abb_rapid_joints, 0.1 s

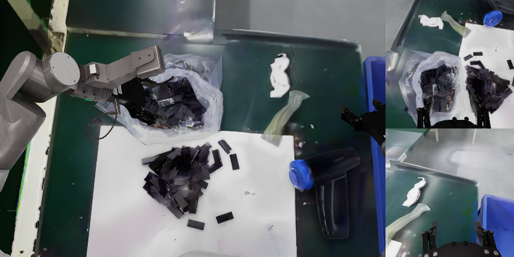R joints -8 21 22 -116 -3 53 43, 466 -341 107, 78 21 -59, 25 -97 -2, 70. L joints -50 54 42 -106 -18 51 -72, 427 133 193, 13 -59 -79, -97 -22 0, 70. Camera 104 36 1051, 30 1 -96, 4 -100 0
T_ROB_R: MoveAbsJ [-7.7,20.6,22.4,-115.7,-3.0,52.7,42.5], vmax, fine, tool0;
T_ROB_R: g_MoveTo 70.2;
T_ROB_L: MoveAbsJ [-49.8,54.0,41.5,-106.3,-18.0,51.4,-71.9], vmax, fine, tool0;
T_ROB_L: g_MoveTo 70.2;

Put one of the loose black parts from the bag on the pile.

T_ROB_L: MoveAbsJ [-57.7,54.8,51.1,-104.6,-16.7,50.7,-73.4], vmax, fine, tool0;
